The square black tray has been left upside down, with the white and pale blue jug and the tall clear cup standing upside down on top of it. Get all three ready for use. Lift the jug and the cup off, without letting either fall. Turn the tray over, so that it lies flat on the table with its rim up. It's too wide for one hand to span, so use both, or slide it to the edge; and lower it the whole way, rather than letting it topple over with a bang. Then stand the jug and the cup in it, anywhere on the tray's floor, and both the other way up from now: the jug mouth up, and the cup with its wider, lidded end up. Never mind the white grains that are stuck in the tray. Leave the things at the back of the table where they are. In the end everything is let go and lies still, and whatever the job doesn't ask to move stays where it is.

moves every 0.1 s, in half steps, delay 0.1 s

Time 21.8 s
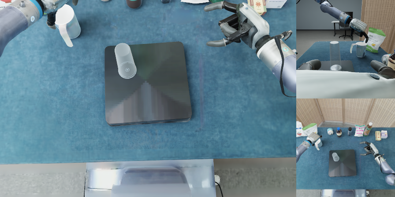C575 R540620331400500500500500600089e604556252 L439640353499600500557500582089e413548267

L593452427502526498500
L596456424500526500500
L598456424500526498500
L599454426500528498500
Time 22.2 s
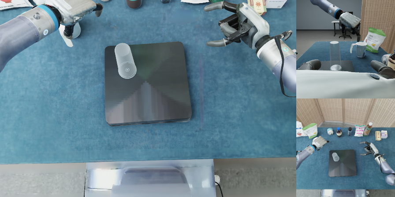C575 R540620331400500500500500600089e604556252 L455632340499600500569501572089e413536265

L596456424500528500500
L589460431502526500500
L581464436500522498500
L557474456500514500500
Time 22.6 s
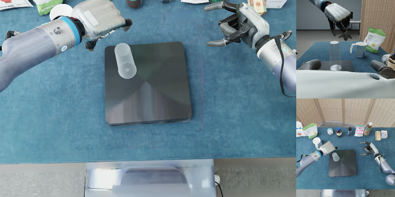C575 R540620331400500500500500600089e604556252 L477623323500600500583500555089e417527264

L540482473500510500500
L517492489
L506496496
hold
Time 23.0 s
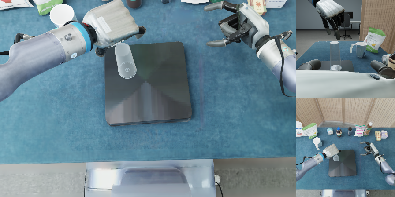C575 R540620331400500500500500600089e604556252 L483620318500600500586500550089e419524264

hold
hold
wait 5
L500508500
L500518500
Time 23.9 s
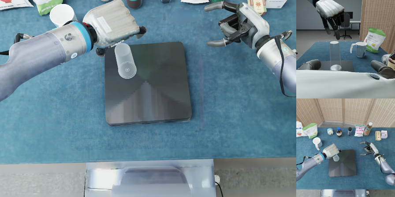C575 R540620331400500500500500600089e604556252 L484620318500600500587500550089e420524265

L498534500
L496546500
L496548500
L496546500
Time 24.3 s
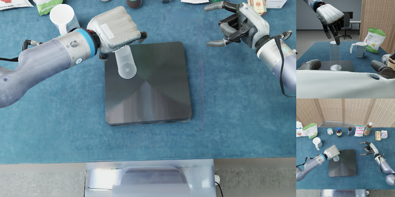C575 R540620331400500500500500600089e604556252 L484626318500600500587500550089e420529267

L496534500
L496524498
L496510502
L496506502
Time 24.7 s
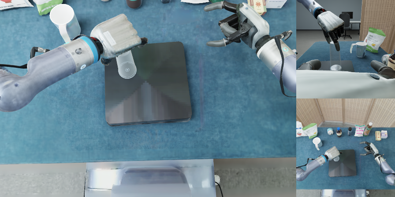C575 R540620331400500500500500600089e604556252 L484632317500600500587500550089e420534269

L496502502
L496502500
L496502500
L496502500
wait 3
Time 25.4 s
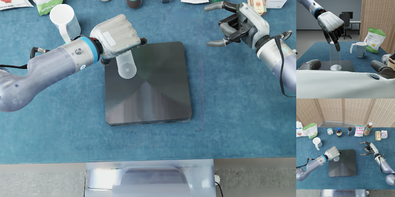C575 R540619331400500500500500600089e604556252 L484632318500600500587500550089e420535269

hold
L500500500500500500460
L500500500500500500460
L500500500500500500460
L500500500500500500460
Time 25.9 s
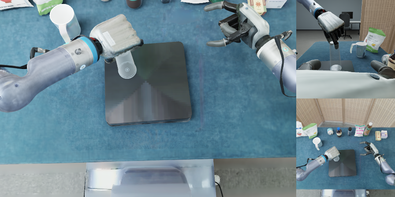C575 R540619331400500500500500600089e604556252 L484632318500600500587500550041e420535269

L500500500500500500469
L500500500500500500469
L500500500500500500469
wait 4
R509510489 L500492500
R518520479 L500482500
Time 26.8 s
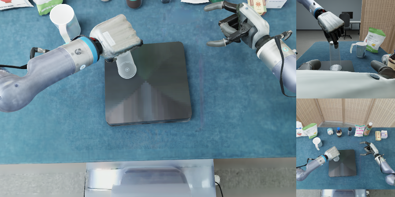C575 R540619331400500500500500600089e604556252 L484632318500600500587500550037e420535269

R521534466 L504470504495496492490
R517538461 L512464505493492485490
R502528472 L515472507486486473490
R493516485 L518484505479480463490
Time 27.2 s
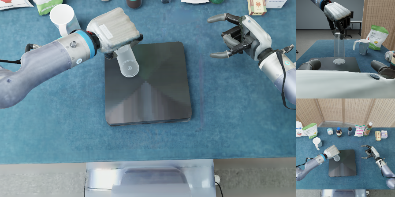C575 R543625325400500500500500600089e606559248 L485627318509599495584495554037e418533267

R492502495 L517496509479476460490
L521500506477474456490
L521502508474474454490
L523500510474474454490
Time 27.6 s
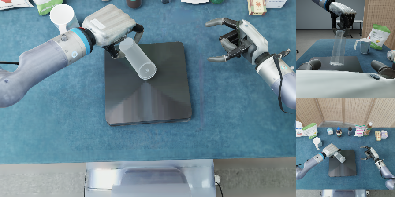C575 R541626324400500500500500600089e606560248 L489626319541590482569483571037e411541265

L523504508475474456490
L523504506474474454490
L523500508474474454490
L523502508474474454490
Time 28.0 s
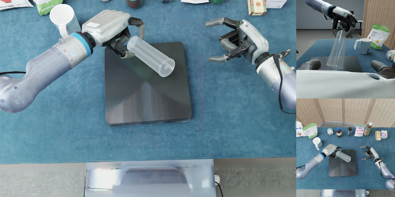C575 R542626324400500500500500600089e606560248 L493626320568570478550479584037e408552263

L525500508474474454490
L523502508474472454490
L523500508474472454490
L523502508474472454490
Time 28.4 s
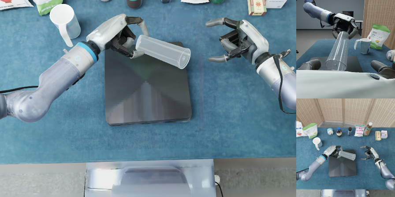C575 R542626324400500500500500600089e606560248 L498627322590539482526483595037e407565259

L521502508477476458490
L521502506479478461490
L512500505486484473490
L510498503491490483490
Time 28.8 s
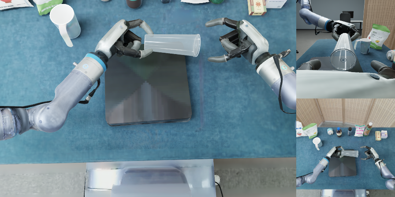C575 R542626324400500500500500600089e606560248 L502627323600506496504497600037e410578255

L502498506495494492490
L500498504
L498496504
L500496502
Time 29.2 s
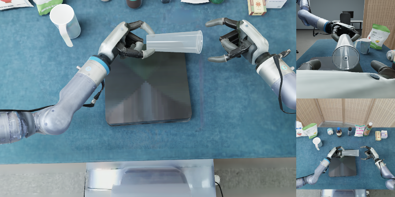C575 R542626324400500500500500600089e606561248 L503627323600500500500501600037e411580255

L500496502
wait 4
R490502501
R480502500
R460500499
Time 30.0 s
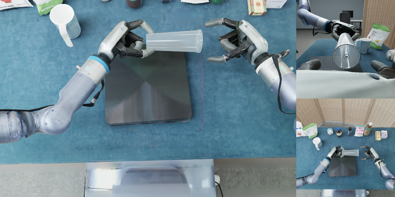C575 R541626324400500501501500600089e606561248 L503627323600500500500500600037e411580255

R448498500
R456498501
R472498502
R488498503500500500460
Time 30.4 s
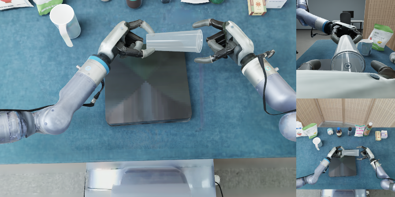C575 R533627323400500500500500600089e604563251 L503627323600500500500500600037e411580255

R494498500500498502460
R498500500500500500460
R498502498500498498460
R498500498498500500460
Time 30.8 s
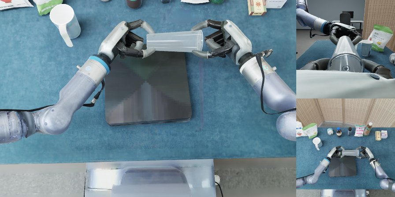C575 R532626324400500500500499600052e603563251 L503627323600500500500500600037e411580255

R498502498500498500460
R498502498500500500460
R498502498
hold
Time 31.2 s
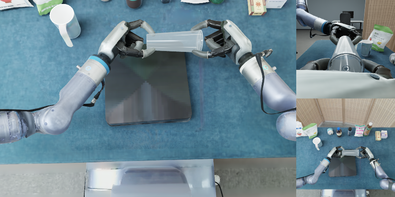C575 R532626324400500500500499600051e603563251 L503627323600500500500500600037e411580255

hold
hold
L500500500500500500540
L500500500500500500540
L500500500500500500540
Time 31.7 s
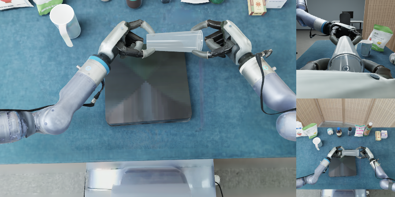C575 R531627323400500500500500600051e603563251 L503627323600500500500500600049e411580255

R502498504 L500500500500500500522
R504496504 L500500500500500500513
R502498504 L500500500500500500505
R502498504
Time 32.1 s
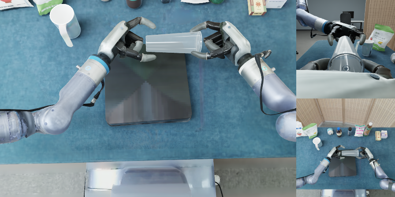C575 R531627323400500500500500600051e603563251 L503627324600500500500500600079e411580254

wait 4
R512500501 L488500499
R522500500 L476500500
R537504509503496486490 L451504488498502504500
R541508515504494474490 L432508477497504508500
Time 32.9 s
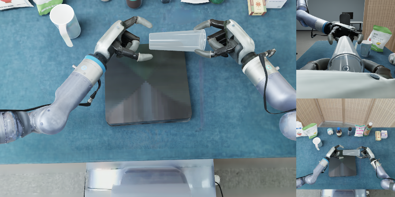C575 R534626324400500500500499600051e604562251 L500626323600500500500500600079e408578253

R535506531507492459490 L418516452491508519500
R521510540508490447490 L416520430488514527500
R514506549510490443490 L417526412482516531500
R512506549508492441490 L418530404481516536500
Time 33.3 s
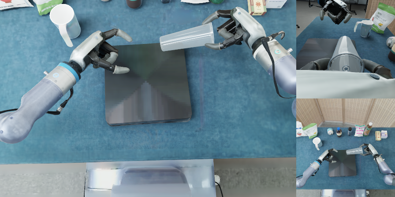C575 R541628331406533495493494600051e601553255 L484629313599513492507507600079e398566247

R508508550508492441490 L424544404481516536500
R506506548510490443490 L427554409483516533500
R508508548510490441490 L431568411484516531500
R510506551510492441490 L435576413484514531500
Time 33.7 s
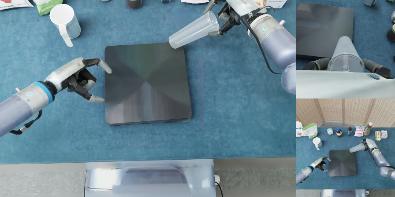C575 R543630341430571493482492598051e589543265 L469638295591535478515521597079e392552243

R506504554510492441490 L442574420484512527500
R506508550510490441490 L450564430486510523500
R506510548510490443490 L464546453491508517500
R508514546510490443490 L475530468493504511500
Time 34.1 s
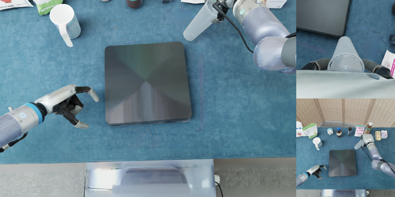C575 R546632352468594496472495596051e571539272 L458652280581549467518533593079e392549242

R505524538508492453490 L491514485496504504500
R502534528507494465490 L497506492
R503542514502498480490
R500542504499500492490
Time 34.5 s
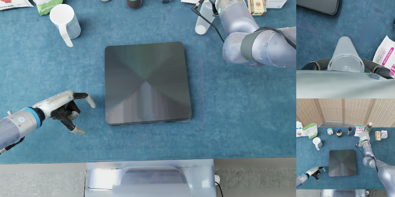C575 R547636359496600500466498594051e557543276 L456654277579550464519535592079e392549242

R502528500
R506520498
R506508500500500498536
R504504498500498498536
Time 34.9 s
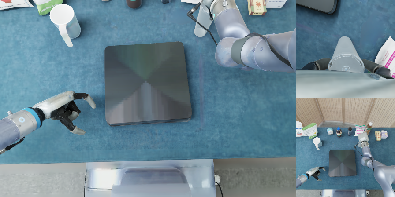C575 R546641360499600500466499594051e555549277 L456655277579550464519535592079e392549242

R502502498500498500526
R504504498500500500507
R504504498
R502504498
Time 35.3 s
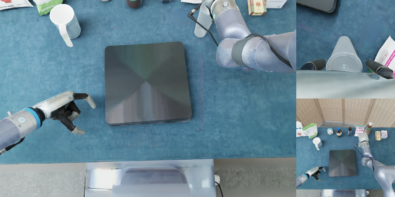C575 R547641360499600501466499594073e555549277 L456655277579550464519536592079e392550242

hold
hold
R502490498
R502476498
R500452494498500502500
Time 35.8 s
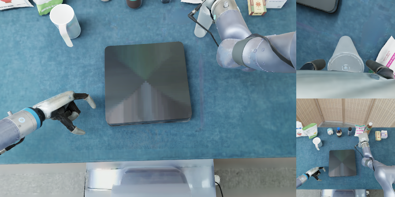C575 R547641359500600500466500594073e556547276 L456655277579550464519536592079e392550242

R497438486496500504500
R496442454491502515500
R496456424484504521500
R500486396476504530500
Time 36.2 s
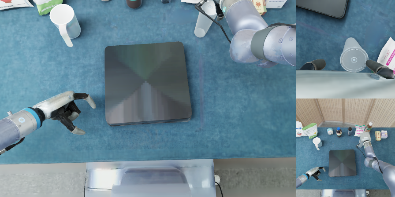C575 R547631352493600495467503594073e561535274 L456655277579550464519536592079e392550242

R499504382473504536500
R502530373467504539500
R501538380467506541500
R503550379465506541500
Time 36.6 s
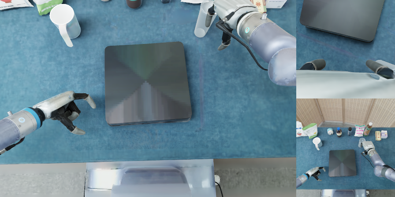C575 R546633328466591476468513594073e577528266 L456655277579550464519536592079e392550242

R501556378463504543500
R501558378465504543500
R503560377465504541500
R499556388467504539500
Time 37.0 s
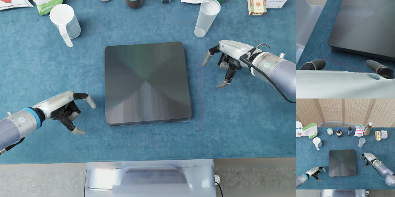C575 R546643306442570459467525591073e595535258 L456655277579550464519536592079e392550242

R504552397471504534500
R504538425480502524500
R508526451487500513500
R503508484495502508500
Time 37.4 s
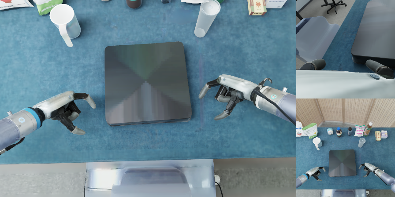C575 R545653285426543448461536585073e613559234 L456655277579550464519536592079e392550242

R502502494
R502500502
hold
hold
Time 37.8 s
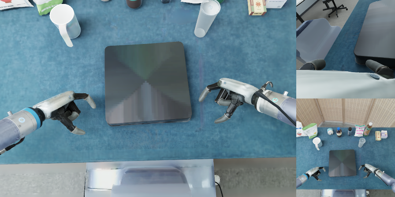C575 R546654283424540448461536585073e614565227 L456655277579550464519536592079e392550242

hold
hold
R496508500 L502508502
R494518500 L504518502
R490530499 L508530501
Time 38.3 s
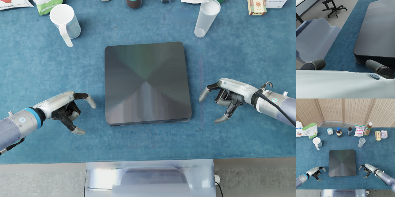C575 R545655283424540449461536585073e614566227 L456656277579550464519536592079e392551242

R488536501 L510536501
R488534499 L512534501
R490528501 L510528501
R486520501 L514520501
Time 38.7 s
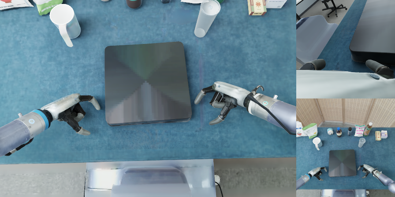C575 R544661283424540449461536585073e613571229 L458662277579550464519536591079e393557243

R482514499 L518512501
R484506499 L518506503
R486500501 L514502501
R488498501e493478535 L510500501
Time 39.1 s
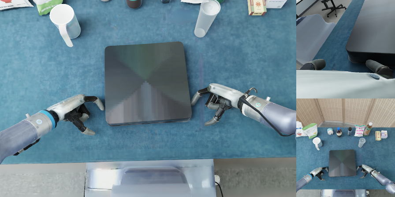C575 R541664283424540449462536585073e611571233 L461665277579550464519536592080e395560245

R490498501 L508498499
R494498498 L506498500
R494498498 L506498500
R494498498 L506498500
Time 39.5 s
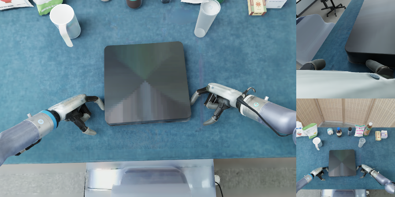C575 R540664283424540449462536585073e610568238 L461665278579550465518536592080e395560246

R494498498 L506498500
R494498498 L506498500
R494498498 L506498500
R494498498 L506498500
R494498498 L504498500
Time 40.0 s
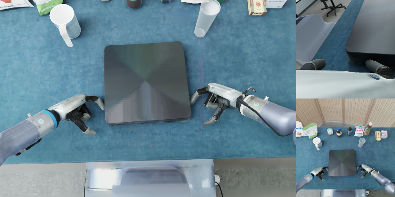C575 R540664283424540449462536585073e610568238 L461665278579551465518536592080e395560246

R496498498 L504498498
R496498498 L504498498
R496498498 L504498498
R494498498 L504498498
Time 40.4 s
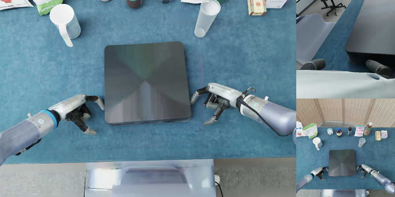C575 R540664283424541449462536585073e610568238 L461665278579551465518536592080e395560246

R496498498 L504498498
R494490498 L506490500496500498500
R492482499496500500500 L508482499492500499500
R492468499492500501500 L508468499488502499500
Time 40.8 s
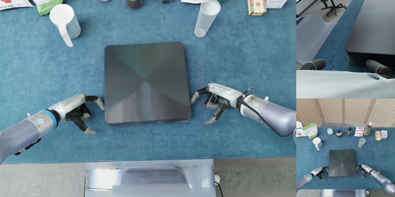C575 R540663283424540449462537585073e610566239 L461664278579550464518537591080e395558247

R492458499490498501500 L508458497484502497500
R492450497488498501500 L508448495480502498500
R491446493486498499500 L510442493478502498500
R493436487486498499500 L509430489476502498500
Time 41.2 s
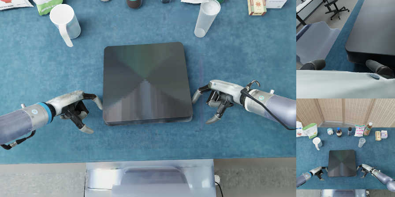C575 R540655283425537446462543582074e609555243 L461656277579545459518548586080e397547251

R492428481484498501500 L511422485474502496500
R492424479484500501500 L511418483474502496500
R492422479486500501500 L511418481476504496500
R492422475486498501500 L510418477478502498500
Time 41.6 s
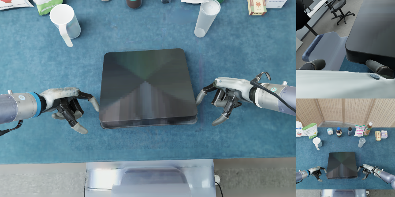C575 R540642279425531442463553576074e608541243 L462642274580535451519563575080e400531250

R492420473488500501500 L510418477480500498500
R492420469490500501500 L512418475484500497500
R494422468490500503500 L512418473486500495500
R494428470492502503500 L512424475490500495500
